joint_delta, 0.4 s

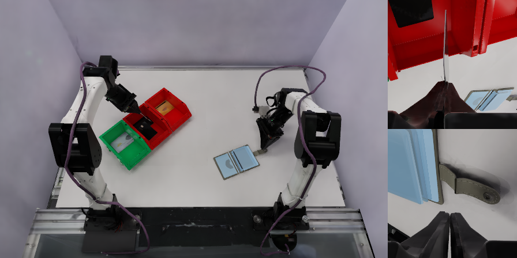R joints -4 112 79 -68 -21 -27, 283 -274 53, -16 38 -91, 33 -85 -41, 0. L joints -1 106 97 -65 15 -49, 383 231 162, 25 -26 -93, 67 -65 35, 0. Camera -166 12 948, 51 0 -86, 0 -100 0

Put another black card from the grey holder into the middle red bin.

L496501364642502494499
